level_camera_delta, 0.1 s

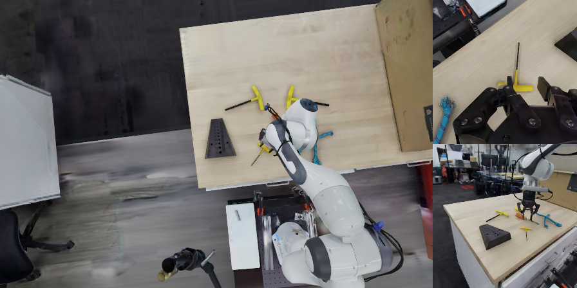R 230 1184 67, -27 88 -39, -84 -1 54, 46. Camera 1271, 0 100 7, 100 0 0

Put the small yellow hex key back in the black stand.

R502515505490503507499
